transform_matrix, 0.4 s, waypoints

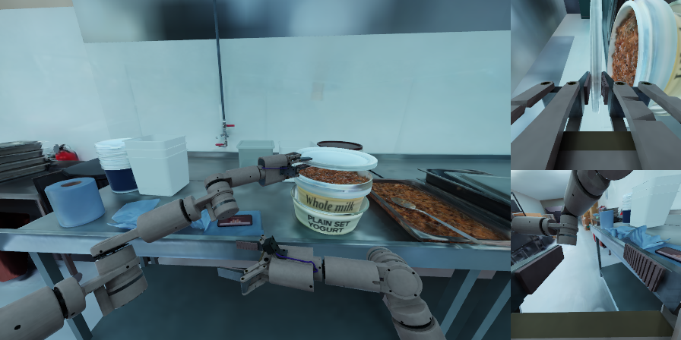R 358 68 131, 29 95 -13, 95 -30 -10, 81. L 621 -174 279, 52 -85 0, 1 0 -100, 15. Base. Head 0 19. Camera 44 1 452, 94 1 -33, 0 -100 -1
right matrix: 0.131 0.949 0.288 0.358 0.098 -0.301 0.948 0.068 0.987 -0.096 -0.132 0.131; gripper: 0.081
left matrix: -0.851 0.011 0.525 0.621 -0.525 0.005 -0.851 -0.174 -0.012 -1.000 0.002 0.279; gripper: 0.015
base: 0.000 0.000 0.000
head: 0.000 0.330

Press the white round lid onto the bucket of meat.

right matrix: 0.131 0.949 0.288 0.358 0.096 -0.301 0.949 0.068 0.987 -0.096 -0.131 0.131
left matrix: -0.852 0.005 0.524 0.623 -0.524 0.002 -0.852 -0.174 -0.005 -1.000 0.001 0.276; gripper: 0.000
base: 0.000 0.000 0.001
